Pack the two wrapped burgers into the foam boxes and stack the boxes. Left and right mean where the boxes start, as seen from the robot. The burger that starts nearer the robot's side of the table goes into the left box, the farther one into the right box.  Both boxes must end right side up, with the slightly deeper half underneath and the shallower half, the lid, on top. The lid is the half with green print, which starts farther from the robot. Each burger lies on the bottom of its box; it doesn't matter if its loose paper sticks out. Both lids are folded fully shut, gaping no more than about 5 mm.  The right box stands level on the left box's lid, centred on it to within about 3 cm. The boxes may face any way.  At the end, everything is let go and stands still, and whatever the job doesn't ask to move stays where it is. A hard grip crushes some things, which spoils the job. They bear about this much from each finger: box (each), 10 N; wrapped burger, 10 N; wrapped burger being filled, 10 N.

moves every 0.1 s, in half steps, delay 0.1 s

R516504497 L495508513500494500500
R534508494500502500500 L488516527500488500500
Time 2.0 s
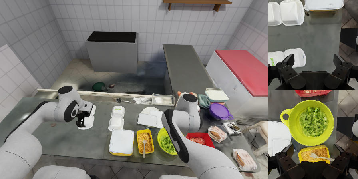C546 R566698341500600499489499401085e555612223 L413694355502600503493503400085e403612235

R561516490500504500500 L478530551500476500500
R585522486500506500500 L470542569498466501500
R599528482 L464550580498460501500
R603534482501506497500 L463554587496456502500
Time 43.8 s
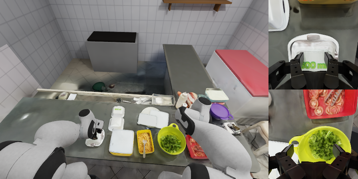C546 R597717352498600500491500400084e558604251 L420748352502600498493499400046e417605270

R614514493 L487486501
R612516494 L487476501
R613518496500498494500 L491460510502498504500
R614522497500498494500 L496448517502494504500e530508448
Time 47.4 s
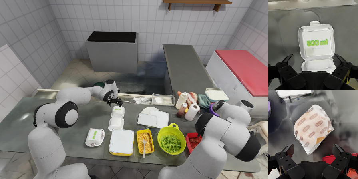C546 R678738362500600500491500400084e591622299 L452743422502600500599498489085e404626326

L508504549500488504500
L505502542500494504500
L506498539500496504500
L504498535
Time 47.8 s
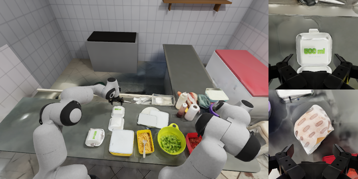C546 R678738362500600500491500400084e591622299 L455744428503600500600497496085e406630331

L503498533
L502498532500498504500
L502500530
L501500528500498506500
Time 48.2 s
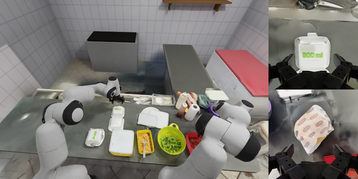C546 R678737362500600500491500400084e591622299 L456744431503600500600497497085e407633333

L499498522
L497498519
L495496513
L492496512
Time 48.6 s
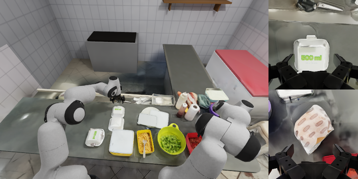C546 R678737362500600500491500400084e591622299 L457744433502600500600497498085e408634334

L491496510
L491496510
L495496509
L498496505
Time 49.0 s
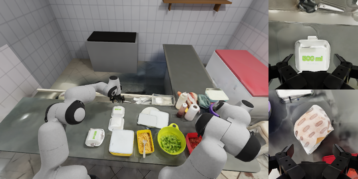C546 R678738362500600500491500400084e591622299 L456744434501600500600499498085e408635334

hold
hold
hold
hold
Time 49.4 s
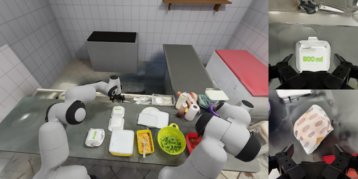C546 R677738362500600500491500400084e591622299 L456744434500600500600500498085e409635335

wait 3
R504512500500492500500 L497510514499500498460
R509522501500484500500 L497518529499500498460
R516536502500470500500 L496540547499500498462
R525548502500462500500 L496560558500502500471
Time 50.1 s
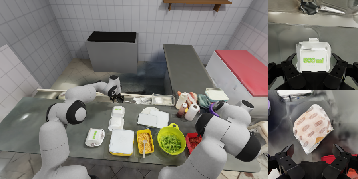C546 R677738362500600500495500400084e591622299 L455745436500600500600500498068e409637336

R530556505500456500500 L499578550499504498480
R538562508501454497500 L503588538499506498489
R540564513503452497500 L506582526501506497500
R542564517503450497500 L506572519503506497500
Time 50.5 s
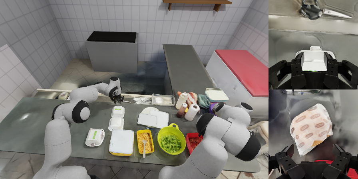C546 R678744360498600498516499401084e593624300 L454755441499600499600501499044e410645341

R537570517503458497500 L507556517503506497500
R536572518503466497500 L506544515503506497500
R531558517503478497500 L504526516505506496500
R529556516503486497500 L505516513506506498500
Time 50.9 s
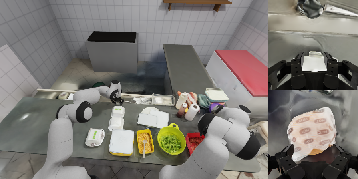C546 R680752360498600499534499406084e597628302 L455765441499600498600501499044e411651344

R527552517503492497500 L504510509506504498500
R525544518503496497500 L504506509506504498500
R525542518505496496500 L504504509505504496500
R523540519505498496500 L503504507505504496500
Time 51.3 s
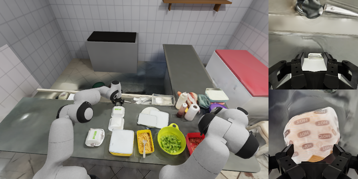C546 R680757360498600498537499407084e599631304 L455766442499600498600501498044e411652345

R523538519505498496500 L503504507505504496500
R522534517 L503504507503504497500
R522534517 L503504507503504497500
R522534517 L502504506
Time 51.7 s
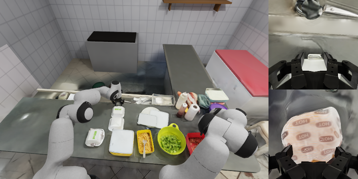C546 R680760360499600498538498407084e600632305 L455767442499600499600500498044e411652345

R522536517 L502502504
R522532517
R522528517
R522524517
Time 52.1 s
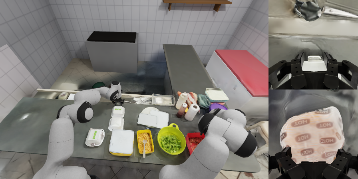C546 R680762360499600498538498407084e600633306 L455767443500600500600500496044e411652345

R522520517
R520518516
R520518516
R517516515
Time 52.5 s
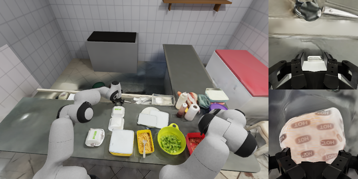C546 R681763360500600498538499407084e601634306 L455767443500600500600500496044e411652345

R513512510
R508506508
R502502504
R499498503
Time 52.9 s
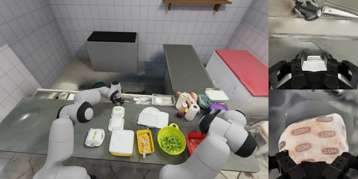C546 R683766362500600500538500408084e603636306 L455767443501600500600499497044e411652345

R496496502
R497496499
R497496497
R497496497
